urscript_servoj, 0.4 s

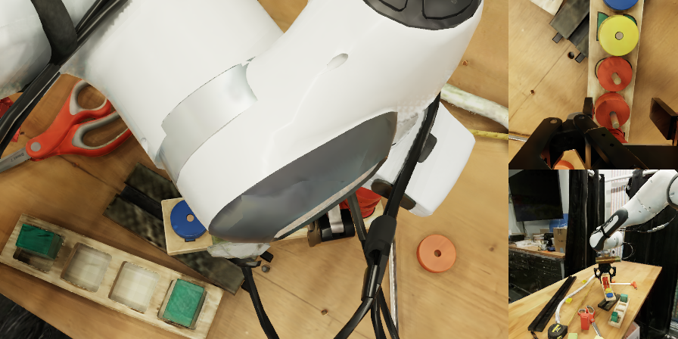R joints 10 23 -19 -106 9 122 27, 604 -72 63, -11 1 -99, 64 77 -6, 54. Camera 461 -134 677, 20 17 -96, 64 -76 0
servoj([0.1829, 0.4060, -0.3327, -1.8526, 0.1601, 2.1335, 0.4724])
rq_move(82)

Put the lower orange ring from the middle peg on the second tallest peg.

servoj([0.2231, 0.3680, -0.3410, -1.9407, 0.1302, 2.1712, 0.5362])
rq_move(83)
